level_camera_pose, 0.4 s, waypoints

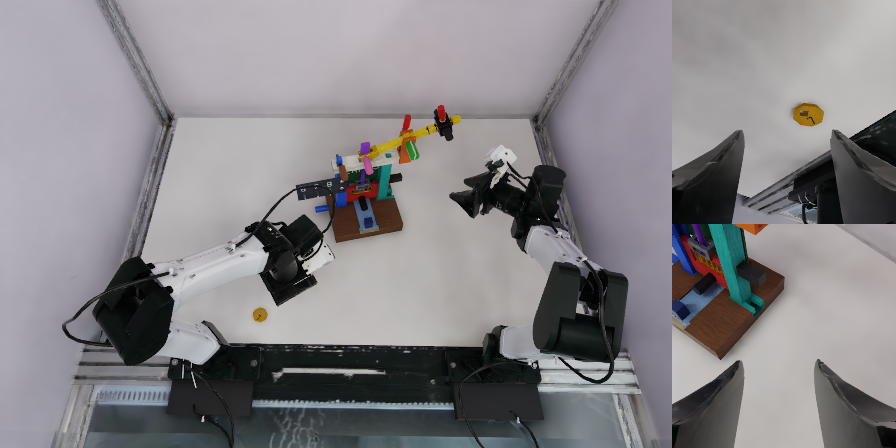R 283 808 551, -70 22 68, 69 -5 72, 50. L -146 908 350, 0 99 16, 51 13 -85, 61. Camera 990, -1 87 49, 100 1 0
R571702388430522568569495572050 L463727337500599516551513415061

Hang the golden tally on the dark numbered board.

R568683383441522578581509559050 L454732328500600501547501412060
